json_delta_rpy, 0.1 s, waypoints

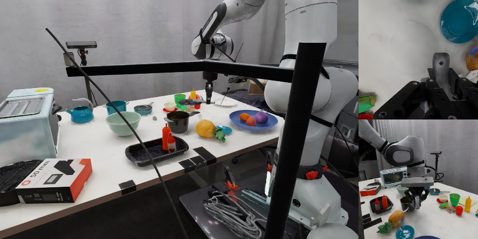R 566 -90 135, -1 2 -100, -82 57 2, 26. Camera -338 570 485, 82 -44 -38, -48 -88 0

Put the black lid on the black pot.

{"arm": {"position": {"x": -26.1, "y": 47.9, "z": 10.5}, "rotation": {"roll": 0.2, "pitch": -2.1, "yaw": -19.2}, "grip": 0.00}}
